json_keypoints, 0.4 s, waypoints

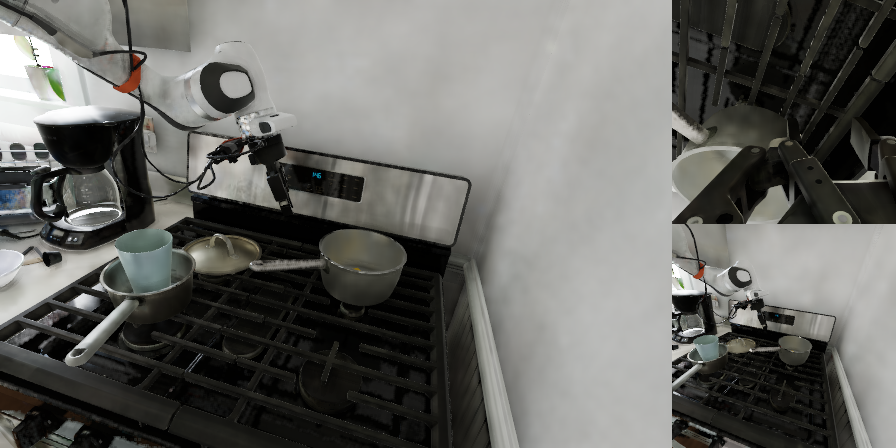R 726 -229 175, 7 -36 -93, 86 50 -12, 42. Camera 123 -601 486, 83 34 -43, 42 -90 11
{"arm": {"points": [716.6, -185.3, 286.9, 698.8, -244.0, 179.2, 752.3, -213.2, 171.5]}}

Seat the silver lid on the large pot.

{"arm": {"points": [658.5, -42.7, 256.5, 625.2, -83.1, 144.1, 687.3, -84.3, 143.3]}}
